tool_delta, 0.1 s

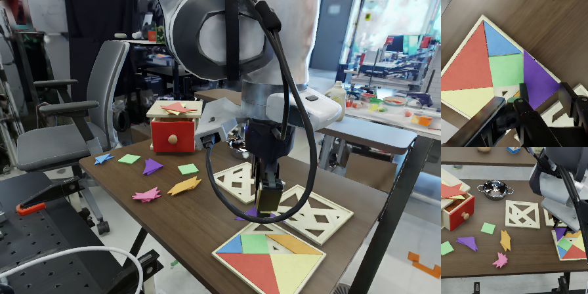R 81 270 353, 3 100 2, 4 -2 100, 41. Camera 318, 2 41 91, 100 -4 0

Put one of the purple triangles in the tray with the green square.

R491503515502503492460
